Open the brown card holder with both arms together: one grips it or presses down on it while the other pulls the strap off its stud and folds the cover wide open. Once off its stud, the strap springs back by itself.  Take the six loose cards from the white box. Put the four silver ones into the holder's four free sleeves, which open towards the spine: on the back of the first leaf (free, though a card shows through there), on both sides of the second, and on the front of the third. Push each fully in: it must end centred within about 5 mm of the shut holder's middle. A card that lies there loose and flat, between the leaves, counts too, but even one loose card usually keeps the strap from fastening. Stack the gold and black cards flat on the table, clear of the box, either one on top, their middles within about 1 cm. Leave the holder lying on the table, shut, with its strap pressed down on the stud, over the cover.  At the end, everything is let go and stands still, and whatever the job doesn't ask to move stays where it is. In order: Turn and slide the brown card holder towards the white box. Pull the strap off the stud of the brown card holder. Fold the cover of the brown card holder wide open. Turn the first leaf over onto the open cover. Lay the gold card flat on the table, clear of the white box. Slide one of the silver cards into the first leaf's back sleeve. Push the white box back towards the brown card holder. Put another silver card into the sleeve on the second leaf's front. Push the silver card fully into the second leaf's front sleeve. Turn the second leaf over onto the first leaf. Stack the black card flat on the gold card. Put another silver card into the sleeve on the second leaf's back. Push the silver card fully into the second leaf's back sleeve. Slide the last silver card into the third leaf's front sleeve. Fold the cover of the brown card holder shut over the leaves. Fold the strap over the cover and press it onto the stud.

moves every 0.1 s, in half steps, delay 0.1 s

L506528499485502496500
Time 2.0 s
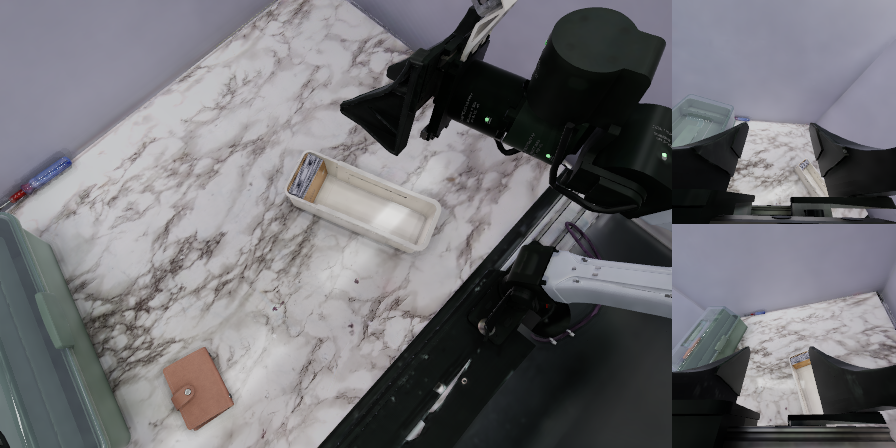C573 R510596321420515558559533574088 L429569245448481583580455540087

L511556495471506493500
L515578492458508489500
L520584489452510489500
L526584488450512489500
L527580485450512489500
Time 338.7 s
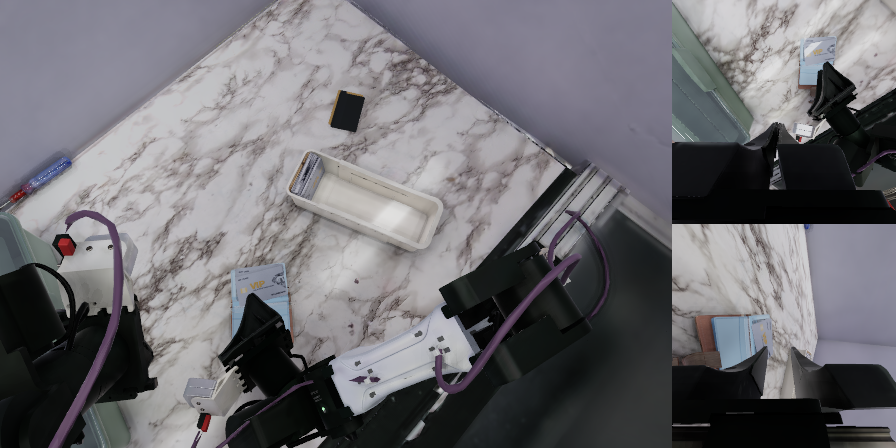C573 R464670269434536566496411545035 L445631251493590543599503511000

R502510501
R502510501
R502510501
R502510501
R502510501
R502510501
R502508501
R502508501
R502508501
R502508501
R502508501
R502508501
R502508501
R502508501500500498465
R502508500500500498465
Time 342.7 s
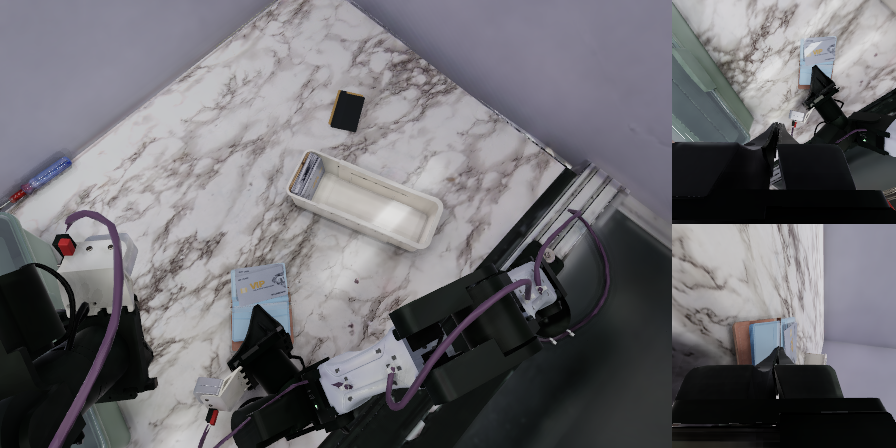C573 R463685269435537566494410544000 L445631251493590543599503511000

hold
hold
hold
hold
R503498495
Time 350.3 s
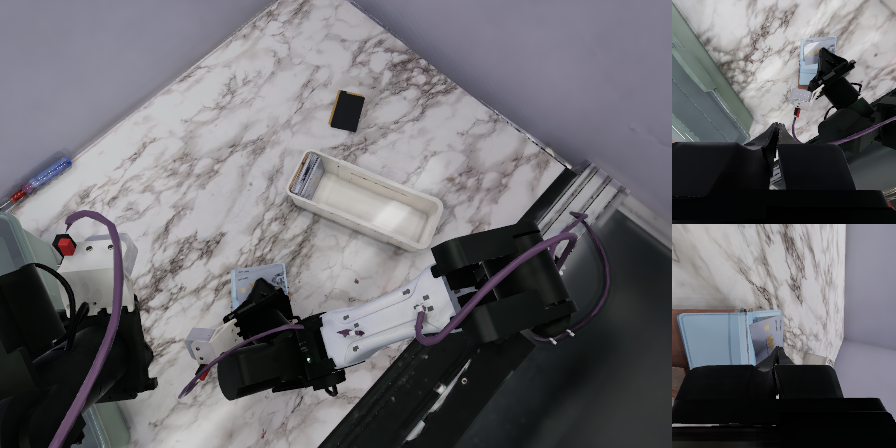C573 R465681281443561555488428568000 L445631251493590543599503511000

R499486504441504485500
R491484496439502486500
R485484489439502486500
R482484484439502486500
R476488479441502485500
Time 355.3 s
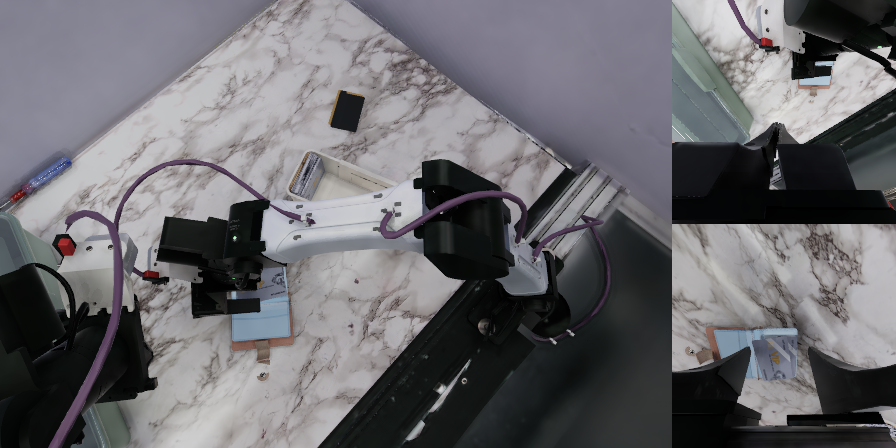C573 R457683282461592494488502599087 L445631251493590543599503511000

R516534498500500492500
R514530499500500492500
R510518498
hold
hold
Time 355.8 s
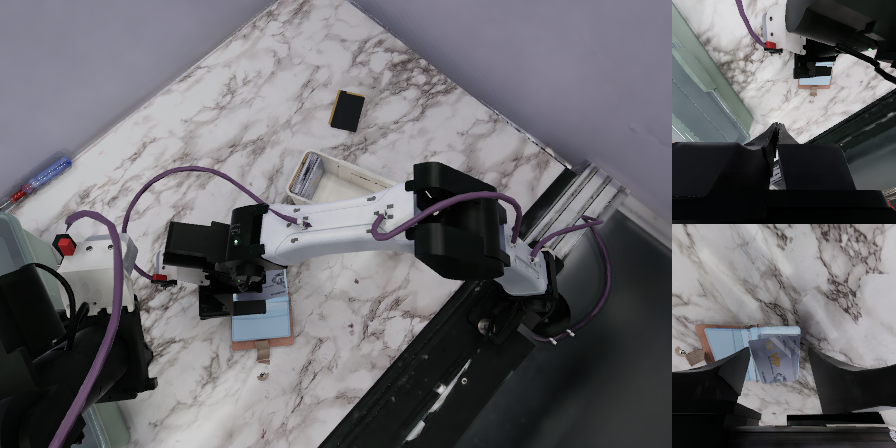C573 R459687282465593494488502599087 L445631251493590543599503511000

hold
R498500500500500500495
R498500500500500500495
R498498500500500500495
R500498498498500500494
R500498498498500500495
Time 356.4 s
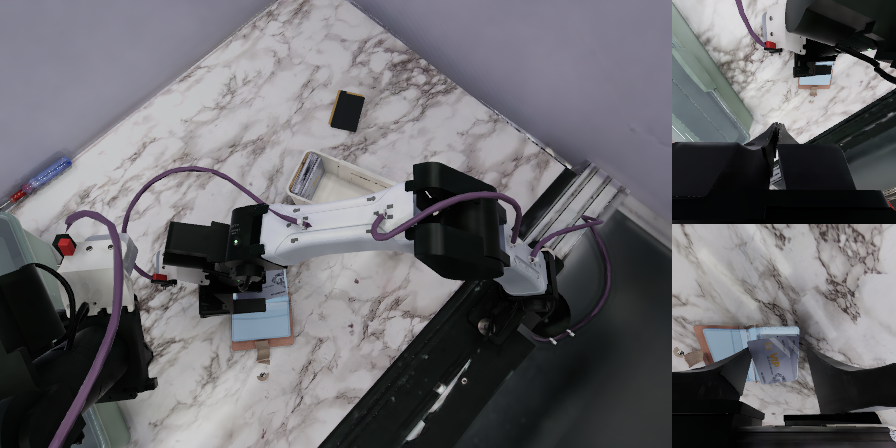C573 R459687282465593494488502599082 L445631251493590543599503511000

R499498496498500500494
R499498496498500500494
R499498496498500500495
R499498496498500500494
R499498496498500500494
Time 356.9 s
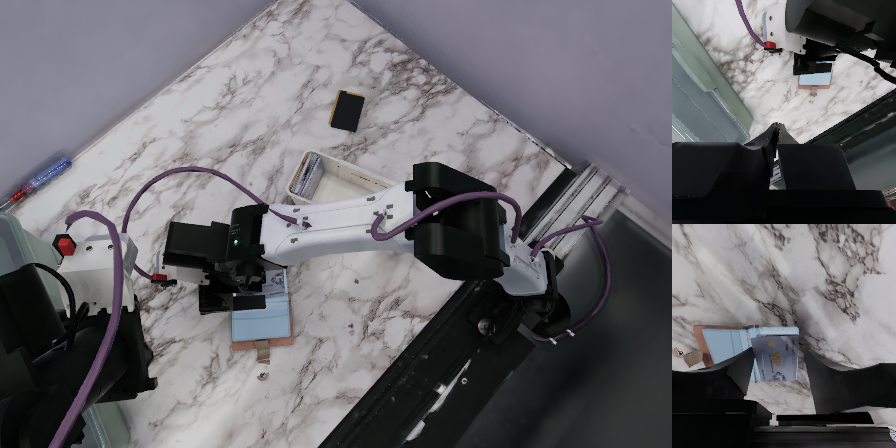C573 R459687282465593494488501599073 L445631251493590543599503511000

R499498496498500500495
R500498498500500500494
R500498500500500500494
R500498500500502500494
R500498502500502500494
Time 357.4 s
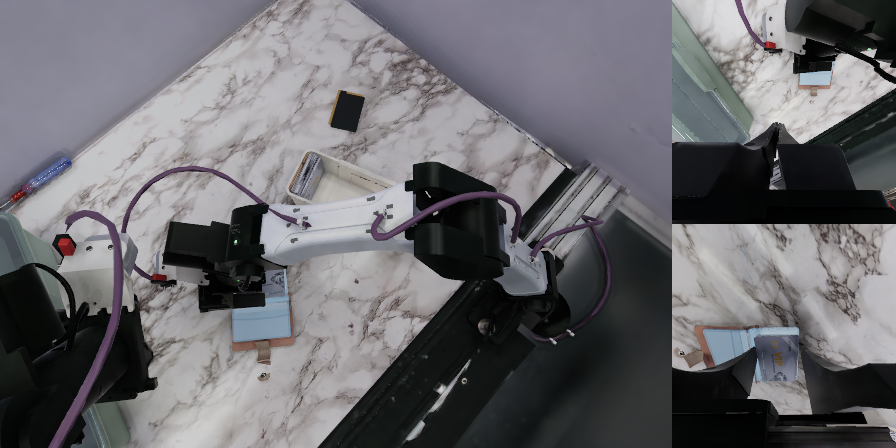C573 R459687282464593494488502599064 L445631251493590543599503511000

R500500500500502500494
R500498500500502500494
R500498500500502500494
R500500500500502500495
R500498502500502500495
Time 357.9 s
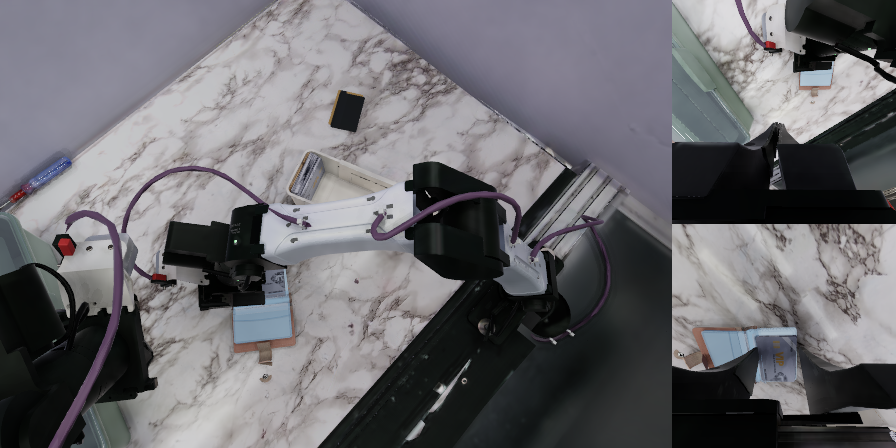C573 R459687282464593494488502599059 L445631251493590543599503511000

R500498502500500500507
hold
hold
hold
R497498503500496500500
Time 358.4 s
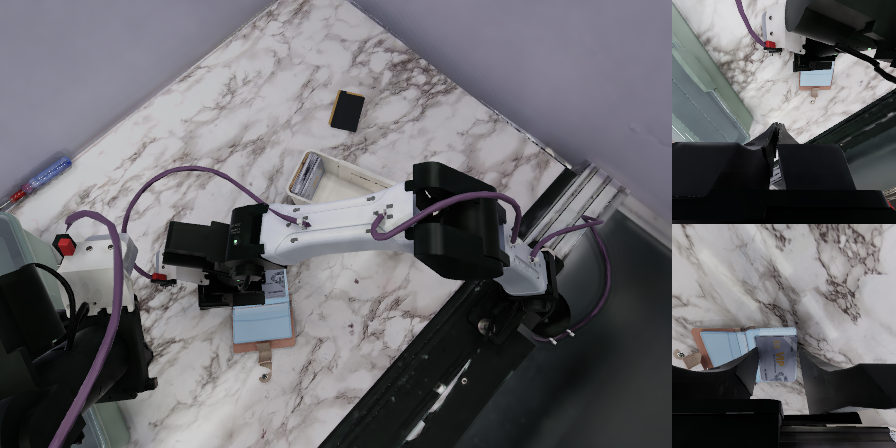C573 R459687282464593494488502599059 L445631251493590543599503511000

R493498506500492500500
R488498509500484500500
R482496512500480500500
R484496512500480502500
R485498516502480501500
R487498515502478501500
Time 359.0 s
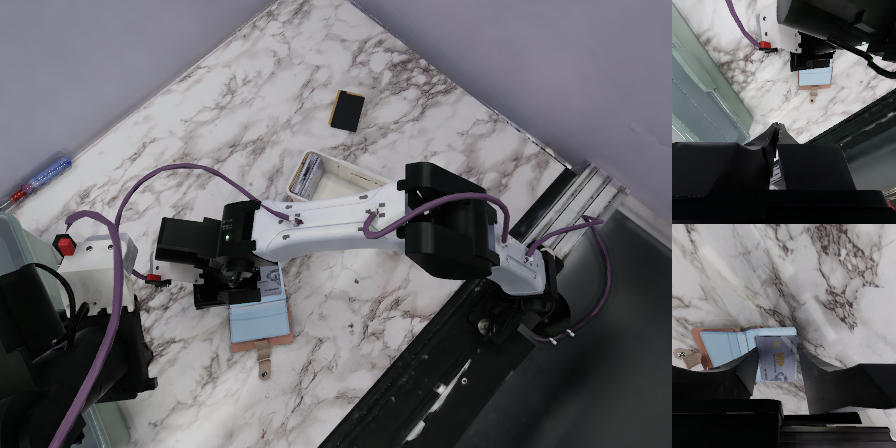C573 R457687282466593491483503598059 L445631251493590543599503511000

R485498516502480501500
R486498518502480501500
R488498517502480501500
R491498514502482501500
R495498512502486501500
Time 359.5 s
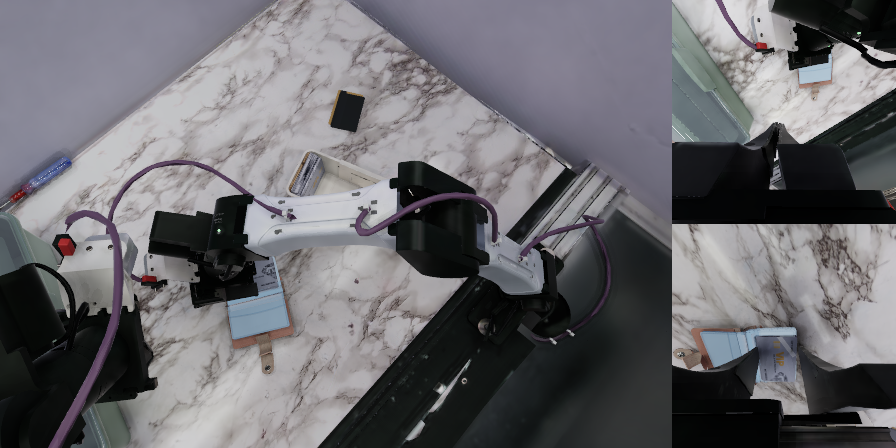C573 R455687283467594488475503597059 L445631251493590543599503511000

R496498509502490501500
R496498509502492501500
R496498509502494501500
R498498507
R498498507
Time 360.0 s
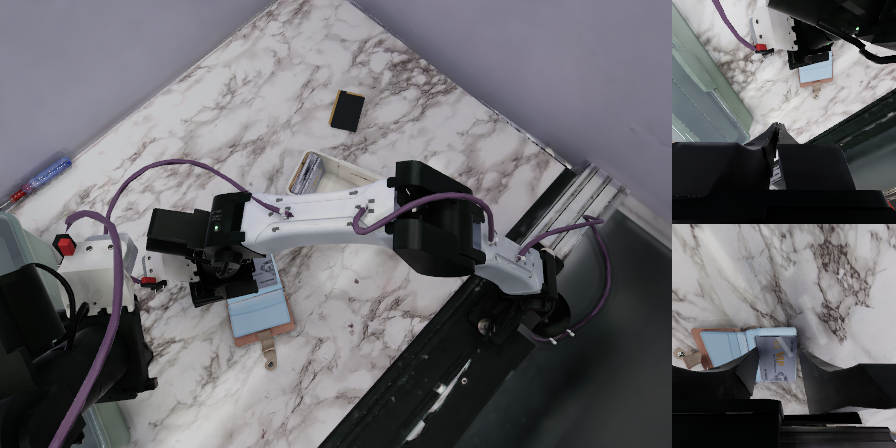C573 R455687284467594487471503596059 L445631251493590543599503511000

R499498504
hold
hold
hold
hold
R498498499500500502514
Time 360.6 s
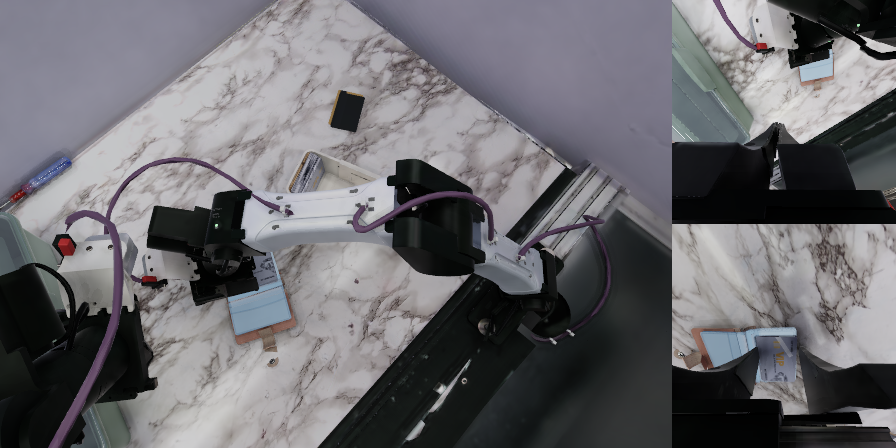C573 R455687285467594487470502595059 L445631251493590543599503511000

R498498499500500502514
R498498499500500502512
hold
hold
hold
R500488500
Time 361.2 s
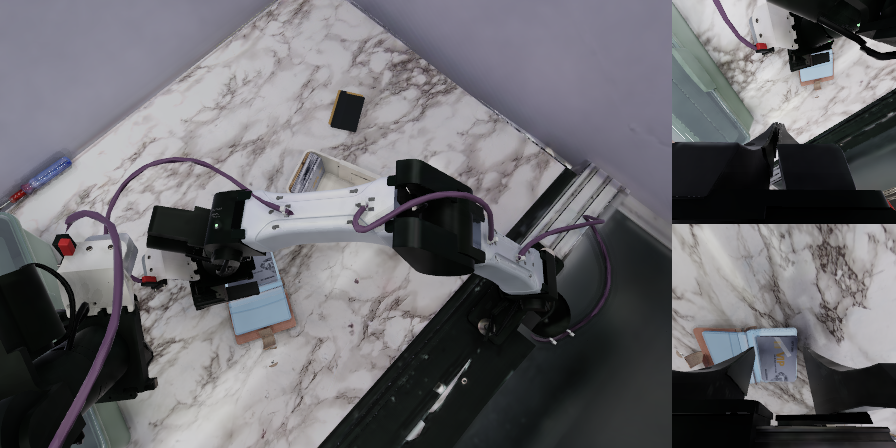C573 R454687285467593487470503595072 L445631251493590543599503511000

R502480500
R504454499
R504428499
R502432501
R506446501
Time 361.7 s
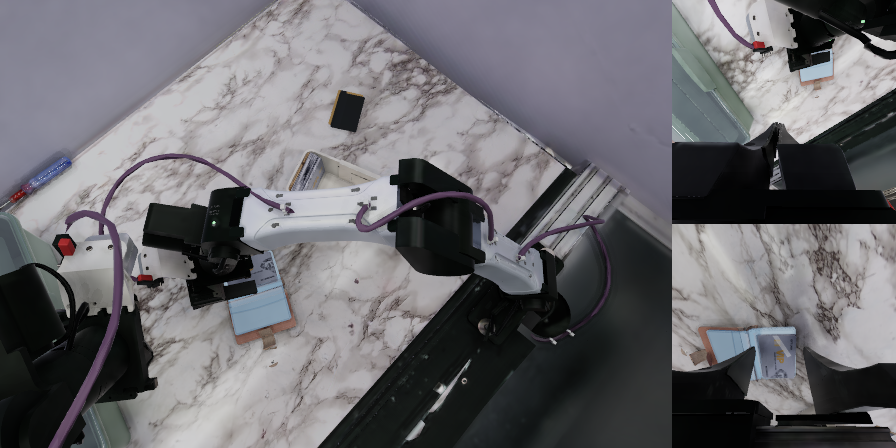C573 R453684285466593487470502595072 L445631251493590543599503511000

R515470501
R518478498
R512478499
R510476500
R506476501
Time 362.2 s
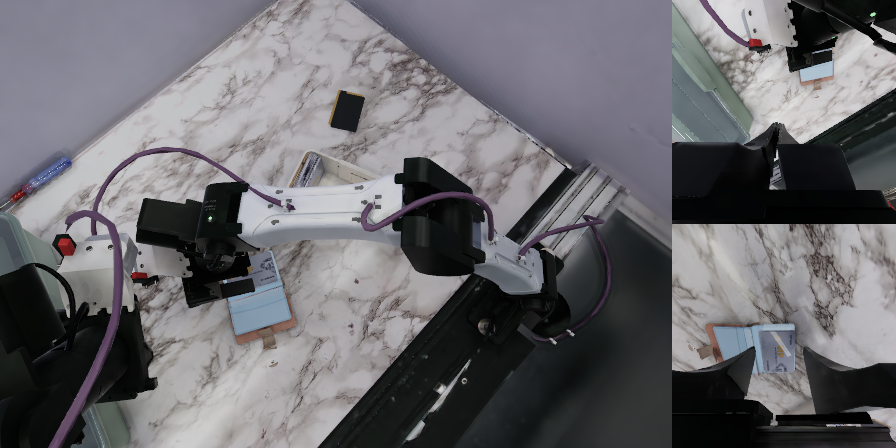C573 R454681285468594487470503595072 L445631251493590543599503511000

R502476501
R498480500
R496488501
R496496501
hold
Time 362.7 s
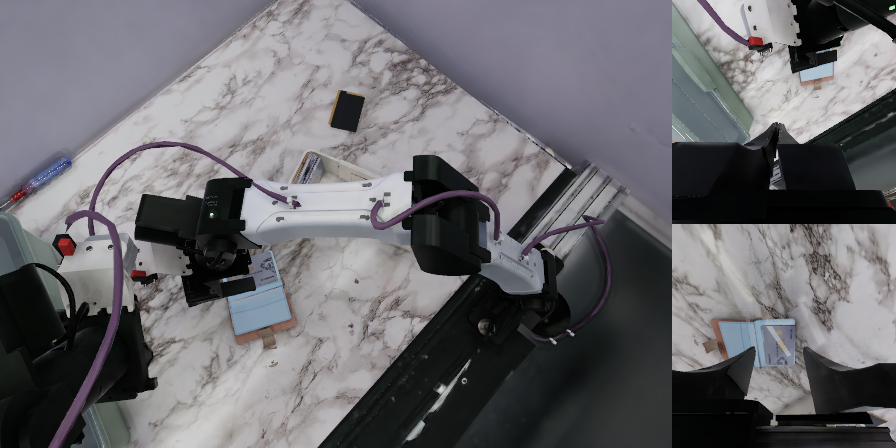C573 R454678285466593487470502595072 L445631251493590543599503511000

R498506500
R500506498
R500506498
R500506500
R500506500
R500506500
R500506500
R500506500
R500506500
R500506500
R500504500
R500506500
R500506500
R515488521493530498460
R530474540487558497460
R547458557480582495460
R552438572479598497466
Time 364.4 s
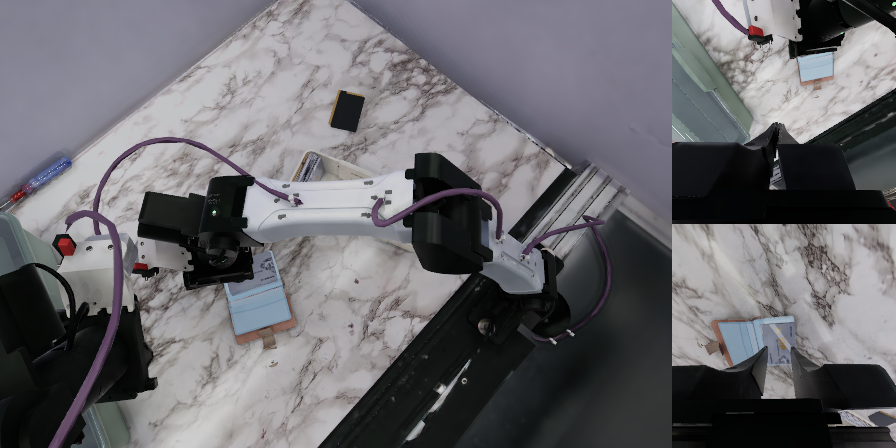C573 R457678287467594488481506598032 L445631251493590543599503511000

R549424575480604501470
R553428567479606499486
R558442560476606495500
R561454557476606494500
R566470560473606490500
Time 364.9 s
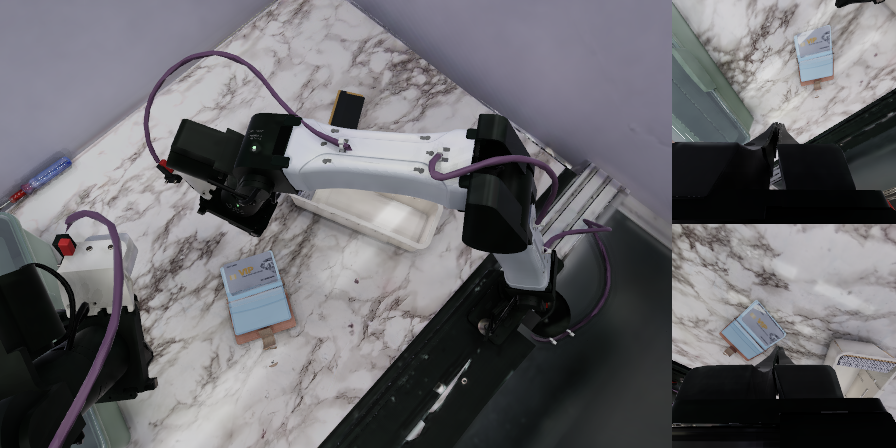C573 R466665303462592500544518588000 L445631251493590543599503511000

R568478560473608490500
R566490560473608490500
R566500560475608490500
R566508560475606492500
R566516560475606492500
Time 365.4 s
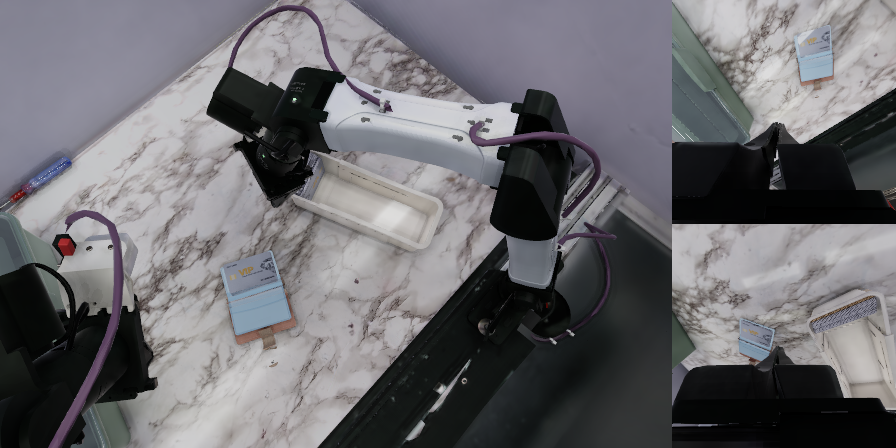C573 R476663314467594508584525548000 L445631251493590543599503511000

R564518561478608493500
R561516564478608493500
R559516564478608495500
R559516564478608495500
R546520544484578494500
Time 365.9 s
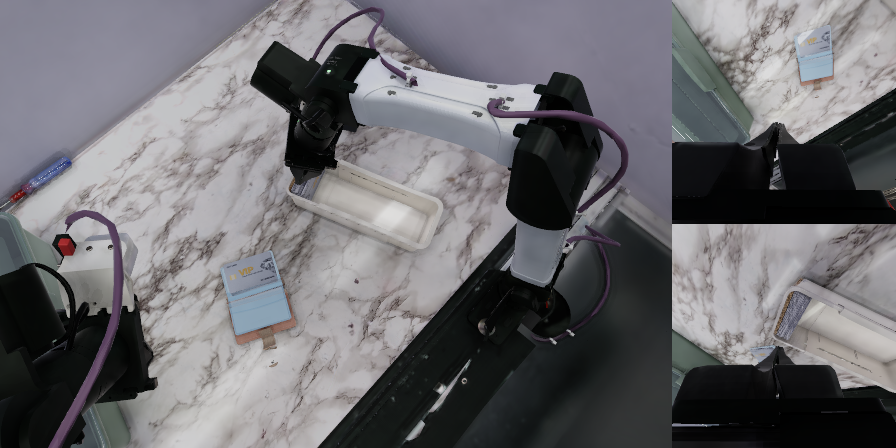C573 R487667326477597512596524487000 L445631251493590543599503511000

R530524524490550494500
R517520502497524495500
R513520495499514494500
R510512498499508496500
R508506498501506498500
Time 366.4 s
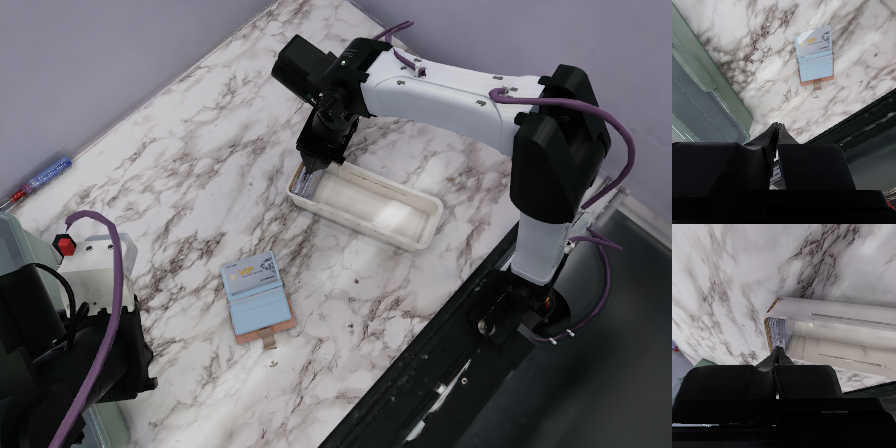C573 R491671331482598512589521460000 L445631251493590543599503511000

R508504498
R509504496
R511502495
R511502495
R509502496
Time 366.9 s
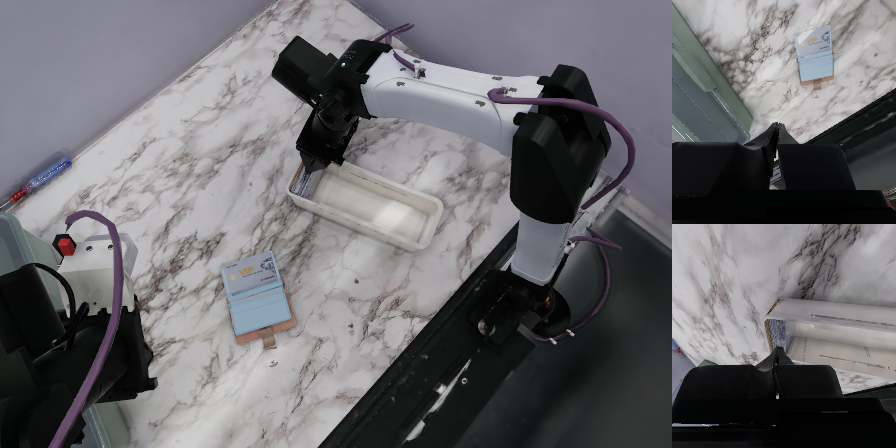C573 R491671331482598512589522459000 L445631251493590543599503511000

R505498497
R503498497
R503498497
R503500495
R503502495
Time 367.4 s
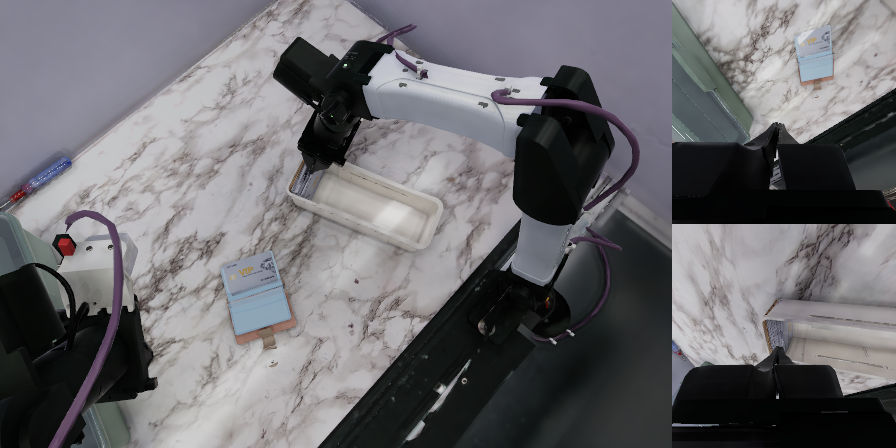C573 R492671331483597514588522458000 L445631251493590543599503511000

R503502495
R503502497
R503502497
hold
hold
hold
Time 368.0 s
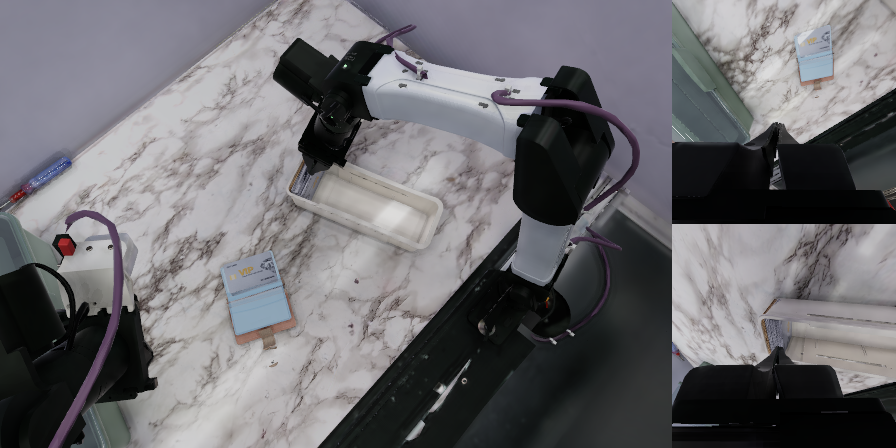C573 R493671330483598513589521459000 L445631251493590543599503511000

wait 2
R500508500
R500514500
R498518500
R493514504
R489512507
R488516509
R489516507
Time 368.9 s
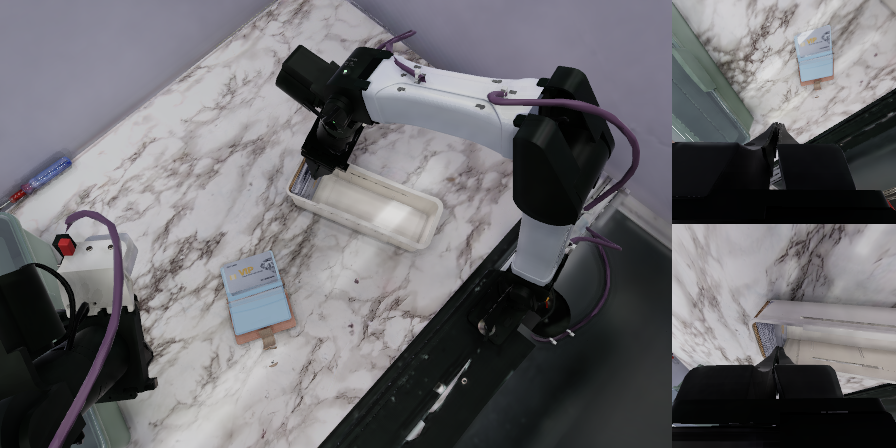C573 R494674329485598512589519458000 L445631251493590543599503511000

R488512509
R488506509
R488504509
R489506507
R489506507
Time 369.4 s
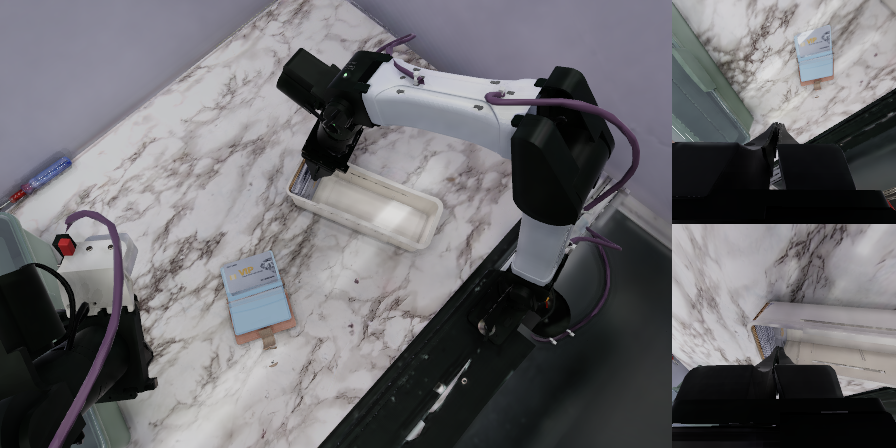C573 R494675330484598512589519458000 L445631251493590543599503511000

R491506506
R495506503
R497506503
R500508500
R500508500
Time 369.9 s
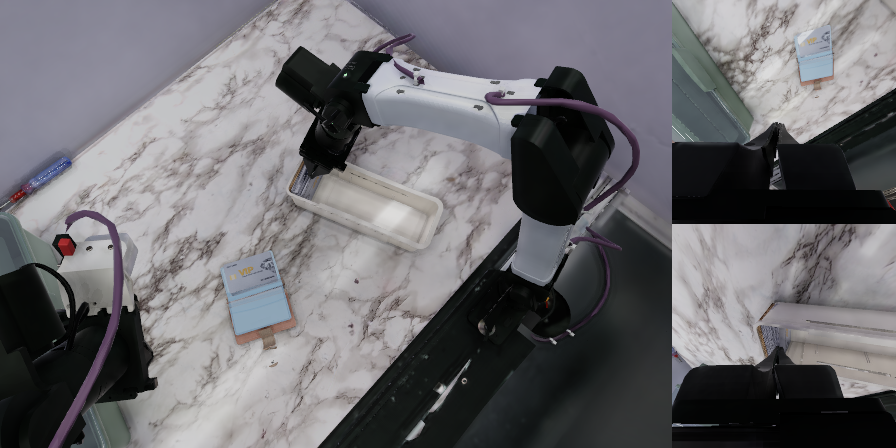C573 R492675330482597514588522459000 L445631251493590543599503511000

R500508500
R502508500
R502504500
hold
hold
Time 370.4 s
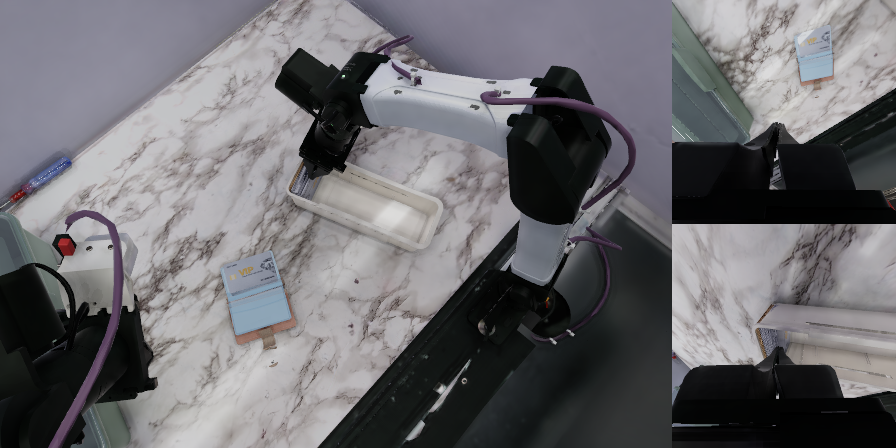C573 R492676331483598513589521459000 L445631251493590543599503511000

hold
R500502500
R498506500
R500506500
R500506500
R500504500
R500504500
R500504500
R500504500
R500504500
R500504500
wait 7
R505504497
R511504495
R518504491
R526504488
R531506482
R538506478497498495500
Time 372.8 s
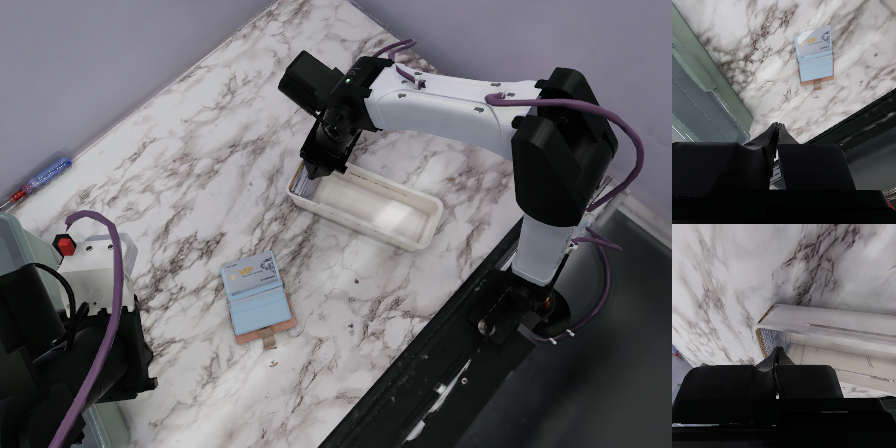C573 R492676331480597515588525459000 L445631251493590543599503511000

R541506476494498491500
R547506474493498489500
R549506474491498488500
R553506473491498488500
R549504474493498487500
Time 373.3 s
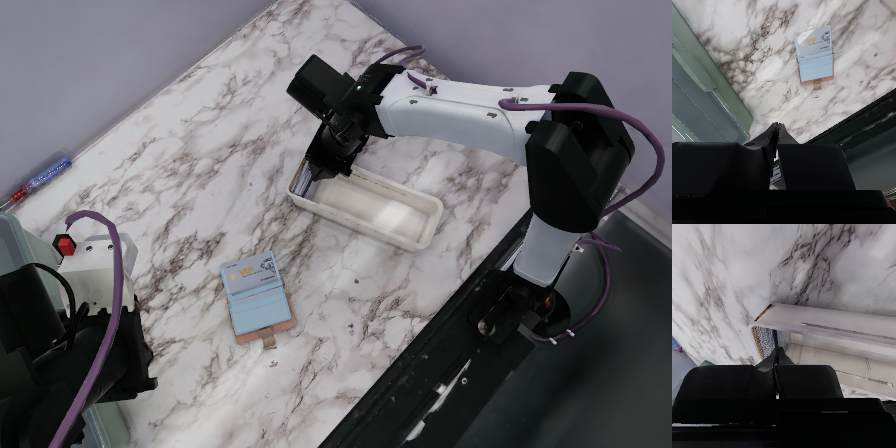C573 R494676330477596517587528459000 L445631251493590543599503511000

R543502475493498487500
R533492482493498487500
R525482486495498487500
R520468489495498489500
R511456493496498491500
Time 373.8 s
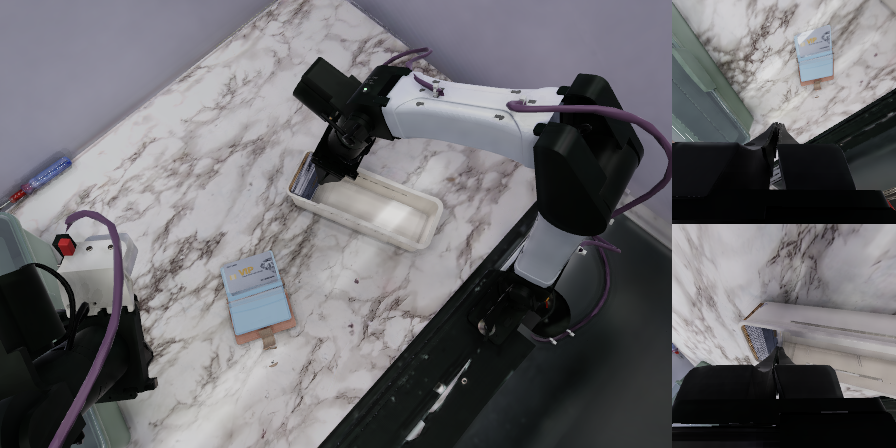C573 R497676328480597514588524458000 L445631251493590543599503511000

R504456501514502490522
R501462504530506489522
R509474502543512483520
R510472500552516483500
R512466507556520486500
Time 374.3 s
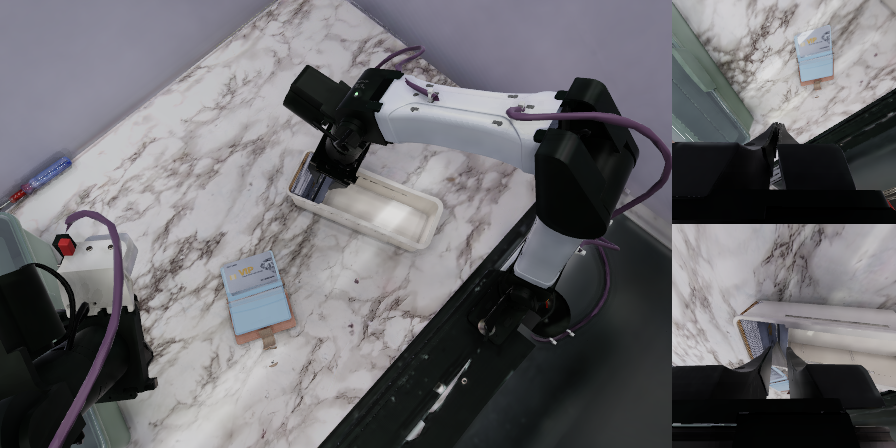C573 R498676326489597522590519460022 L445631251493590543599503511000

R511458520561522489500
R510454526564524493500
R510456526566524492500
R510456524552520496500
R509454527537516501500
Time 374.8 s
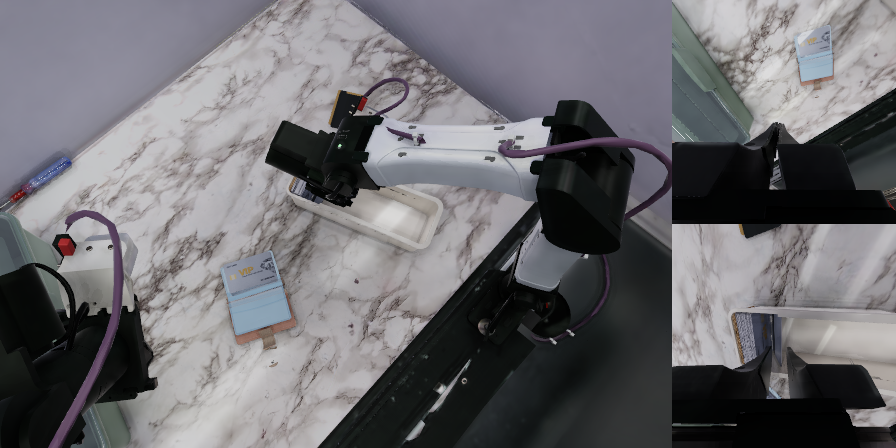C573 R499676324501587549590521461022 L445631251493590543599503511000

R509458527526512504500
R510462522517510504500
R509464518513508503500
R508464515511506503500
R505466513509504504500
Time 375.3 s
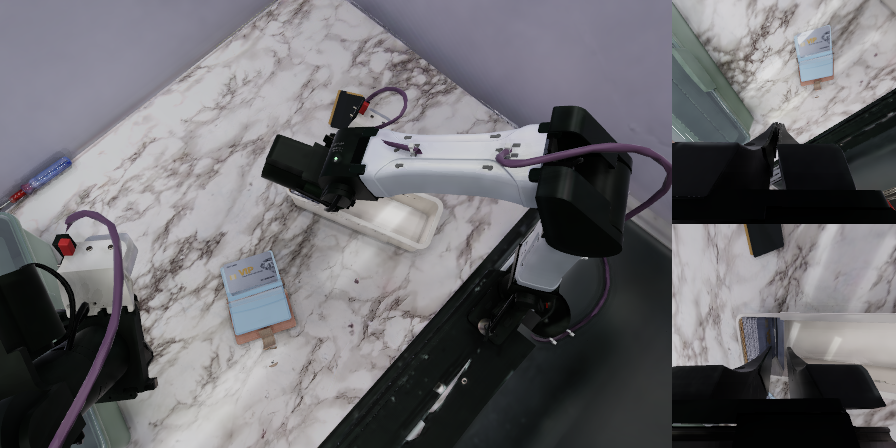C573 R499674326504582558588525459022 L445631251493590543599503511000

R502470510507502504500
R501480506
R500492502
hold
hold
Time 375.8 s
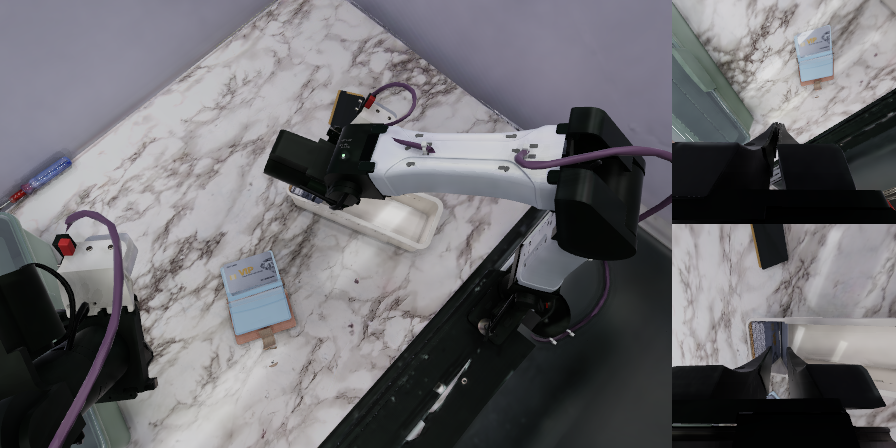C573 R500670328503579561587528459022 L445631251493590543599503511000

R496500499
R496500499
R496502499
R498504499
R500506498
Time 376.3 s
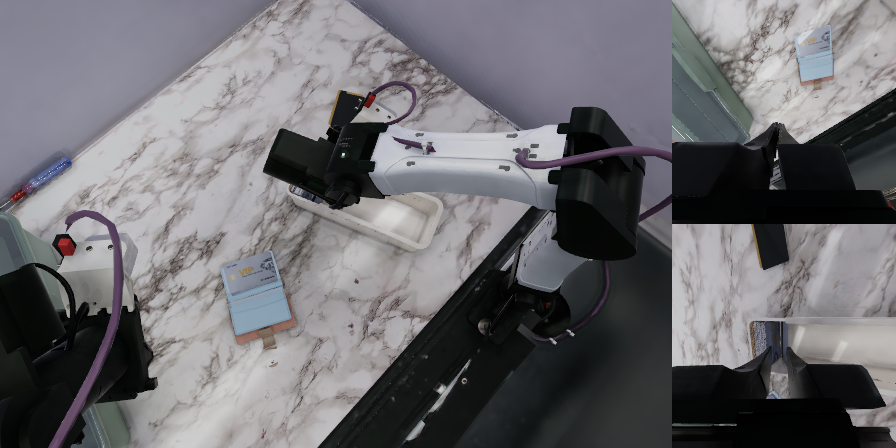C573 R500669328503579561587529459022 L445631251493590543599503511000

R500504498
R500504498
R500504498
R500504498
R500504498
R500504498
R500504498
R500504498
R509512494500500498507
R517518492500500498507
R518520491500500498506
R519526493
R509522496
R504518499
